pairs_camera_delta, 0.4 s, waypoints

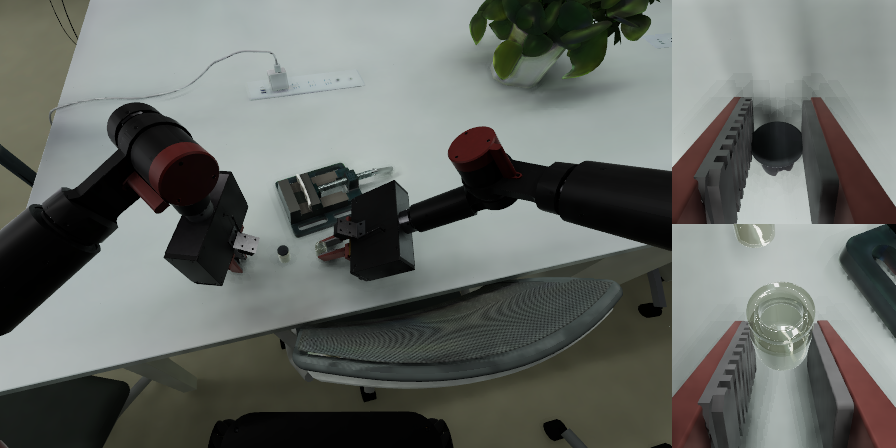R -16 46 574, -76 30 57, 4 -86 51, 20. L -171 65 550, 5 52 85, -13 85 -51, 18. Camera 533, 2 -51 -86

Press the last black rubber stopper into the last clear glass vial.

R: position x=+1 y=-1 z=-1 rotation rx=+0.1 ry=+0.0 rz=-0.2 grip=-5 | L: position x=+0 y=-3 z=-4 rotation rx=+0.0 ry=-0.7 rz=-0.1 grip=-11
